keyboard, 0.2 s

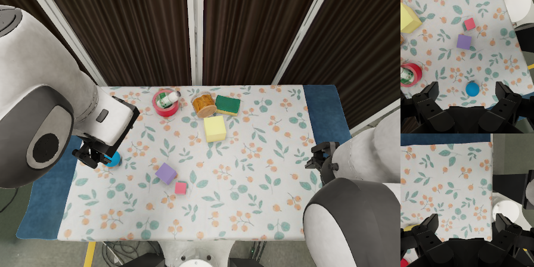R 232 467 72, 1 100 -1, -3 -1 -100, 85. L -198 467 177, 1 100 2, -43 2 -90, 85. Camera 773, -1 92 39, 100 2 0

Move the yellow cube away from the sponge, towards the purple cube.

L> d48 f29 w44 e12
